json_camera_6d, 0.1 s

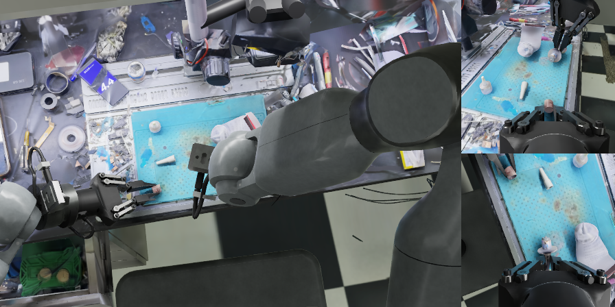R 8 34 1209, -3 6 100, 19 -98 6, 10. L -143 68 1208, 74 -12 66, 37 89 -26, 17. Camera 1209, 0 -25 -97
{"right": {"position": [0.008, 0.034, 1.209], "rotation": [-0.981, -0.191, -0.023, 0.189, -0.980, 0.064], "gripper": 0.010}, "left": {"position": [-0.143, 0.068, 1.208], "rotation": [0.563, -0.434, -0.703, 0.370, 0.893, -0.255], "gripper": 0.017}}

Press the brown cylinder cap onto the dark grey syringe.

{"right": {"position": [0.008, 0.034, 1.207], "rotation": [-0.981, -0.193, -0.023, 0.191, -0.980, 0.064], "gripper": 0.000}, "left": {"position": [-0.143, 0.067, 1.205], "rotation": [0.563, -0.434, -0.703, 0.370, 0.893, -0.255], "gripper": 0.000}}
